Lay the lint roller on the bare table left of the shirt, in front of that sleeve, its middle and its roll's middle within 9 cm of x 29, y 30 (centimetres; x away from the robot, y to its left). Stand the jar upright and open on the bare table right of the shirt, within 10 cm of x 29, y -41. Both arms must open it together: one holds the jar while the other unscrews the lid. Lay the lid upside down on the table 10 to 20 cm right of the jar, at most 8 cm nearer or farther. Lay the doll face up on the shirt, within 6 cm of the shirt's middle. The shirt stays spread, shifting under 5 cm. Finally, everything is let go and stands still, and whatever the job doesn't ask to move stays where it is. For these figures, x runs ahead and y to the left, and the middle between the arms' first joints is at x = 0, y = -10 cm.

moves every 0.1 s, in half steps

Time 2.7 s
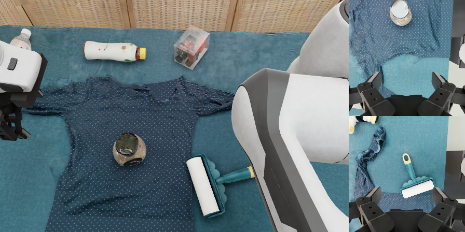C564 R549644308497600500492500400085e541559190 L426643319502600501491501400085e416559200

R514504499504484496500 L526512497500498500500
R526508501508468492500 L552524494500496500500
R534512500508464492500 L570532491500494500500
R532512501508464492500 L566530493500492500500
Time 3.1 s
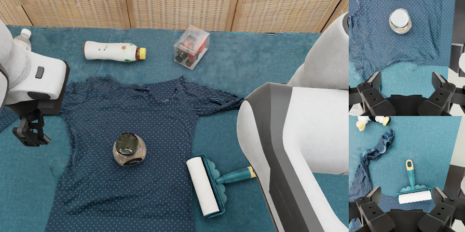C564 R554645308502600504515504401085e542560187 L437648317502600501494501400085e416559201

R532510503508464492500 L562526495500494500500
R532510499510464490500 L564528493500494500500
R532512499510464490500 L564530493500494500500
R532512501510464492500 L562530493500494500500
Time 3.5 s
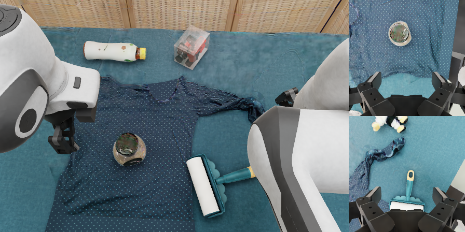C564 R561647308507599512541508409085e544562183 L449654316502600501499501400085e417557204

R532512501508464492500 L564528493500494500500
R532510501508464492500 L564528493500494500500
R530510501508464492500 L564528493500494500500
R530512501510464492500 L564530493500494500500
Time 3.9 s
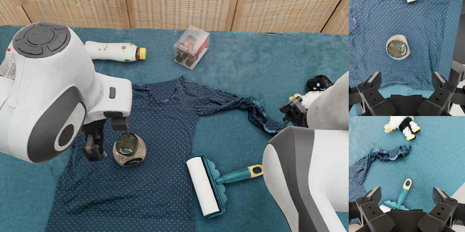C564 R568649309509598519565509424085e547564180 L462659314502600501503501400085e418555209

R530512501510464492500 L564528493500494500500
R528512501510464494500 L564528493500494500500
R528512501510464496500 L564528493500494500500
R528514501512464495500 L566528493498494500500
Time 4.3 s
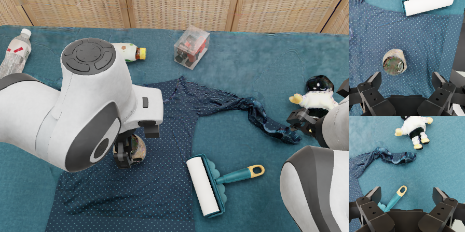C564 R574652309507596529583510445085e550567176 L475665312501600501507500400085e422553216

R524516499512464495500 L566528493498494500500
R524516499512464495500 L564528495500494500500
R522514501512464497500 L564528495500494500500
R522514501514464499500e541528478 L564528493500494500500
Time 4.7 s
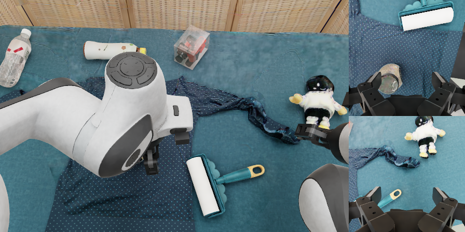C564 R579655309501593538595511471085e555571172 L489671310501600500511500401085e426552225

R520516499516464499500e545534474 L564528495500494502500
R520518499516464499500 L562530493500494502500
R518518497516466501500 L562530495500494500500
R518518499516466503500 L562528497500494500500
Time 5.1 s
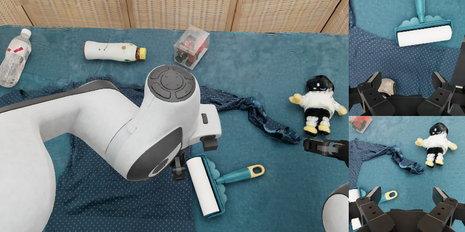C564 R583658308490588547599513498085e563578168 L502677308501600500515500401085e431552236

R514518499516464503500 L564528495500494502500
R514518499516466503500 L566528493500494502500
R514518499518466505500 L564528495500494500500
R514520497518466507500e559570475 L562528495500494500500
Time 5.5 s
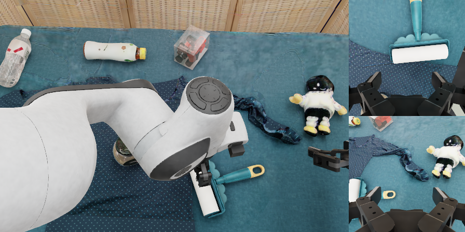C564 R585662308474581553596514524085e573587164 L515683306500600500520500402085e436553249

R514522495518466507500e559580477 L562528495500494500500
R512520497518466507500 L566528493500494500500
R510520498516470507500 L558526495500494500500
R508516498512476507500 L548522498
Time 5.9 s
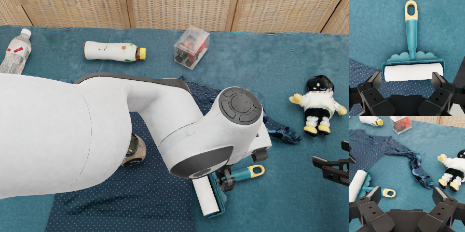C564 R587666307458572555587515547085e582601160 L527688305501600499523499403085e441557261

R504512498510480508500 L538518498500496502500
R504506500506488504500 L522510499
R504506500506490504500 L518508499
R502506498506490504500 L516508501502498500500
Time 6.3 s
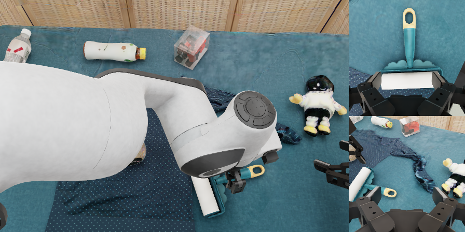C564 R587668307450567555581514556085e586607160 L532690304500600500525500403085e444560265

R502508498504490506500 L520510499
R504506500504492504500 L518510497
R502504500504492502500e512526499 L516508501500498500500
R502504500504492502500e512530497 L514508501
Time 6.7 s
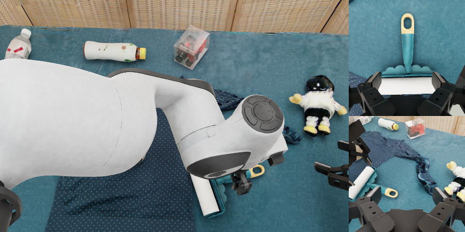C564 R587669307445564554577515562085e589611160 L535692304500600500526500403085e446561267

R504506498504494502500 L514508499
R502506500504494502500 L512506499500498500500
R500504500 L508504500
L504502502
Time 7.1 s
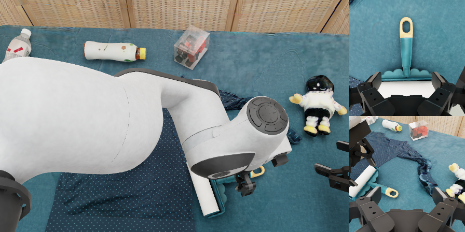C564 R587670307443562553575514564085e590615160 L537693303500600500527500404085e447563268

hold
hold
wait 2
R502510498506486506500 L502524502500500500478
R502518496515472511500 L504544502500500500478
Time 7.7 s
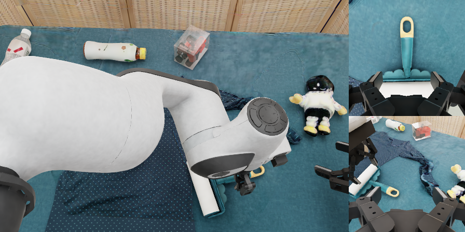C564 R587671306438560551570513570085e591617161 L537695304500600500527500404077e448564270

R508524498519466517500 L506558502500500500468
R508524498517468515500 L508554504500500500477
R504522496517468513500e542518534 L506548504500500500487
R504520494517468513500e542504540 L504550502
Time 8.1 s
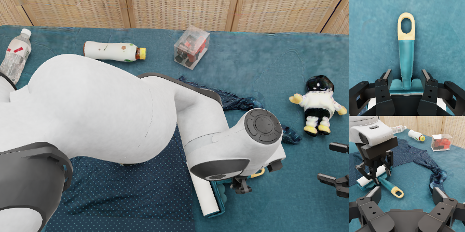C564 R588676305421546541550509586085e600628167 L538707304499600499527499404049e453569276

R506522496517468513500 L502542502
R508522496517468513500 L502530502
R506524496517470515500e544514552 L502514502
R508524494517470513500e543502558 L502508500
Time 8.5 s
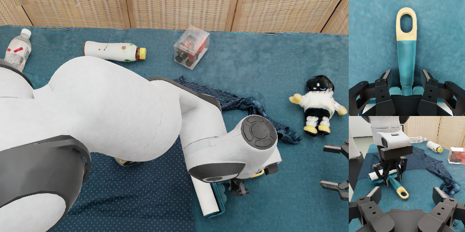C564 R588681304409533526528501596085e608632176 L538713304500600499527499404050e455572278

R506512498508482506500 L502504500502498498460
R504502504502494502500 L502502500500500500460
R498498498 L500502500500500500460
R500498496e496488494 L500500502500500500464
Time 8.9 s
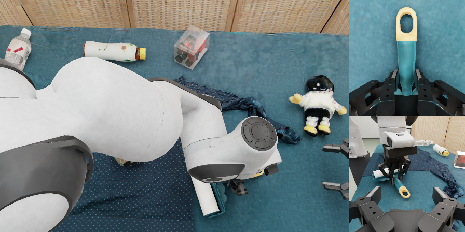C564 R589681304408531522523499597085e612630180 L538713304500600500527500404026e456573278

Re500488500 L500500500500500498473
L500500500500500500476
L500484496500500500476
L500472492500500500476
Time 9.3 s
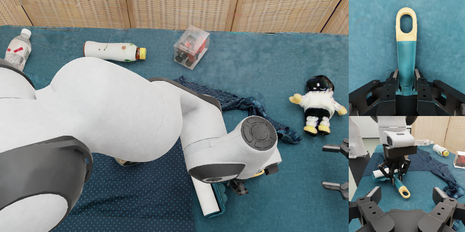C564 R589681304408531522523499597085e612629180 L539712304500600500527500404024e455572278

L500464490
L496470492
L496480494
Re500486504 L498484496
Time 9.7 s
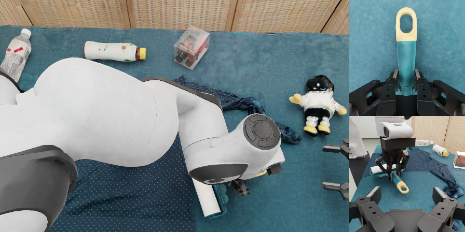C564 R589681304408531522523499597085e612629180 L538707302500600500527500404024e453569275

Re502486504 L500482494
L500482494
L498482494
L498486496
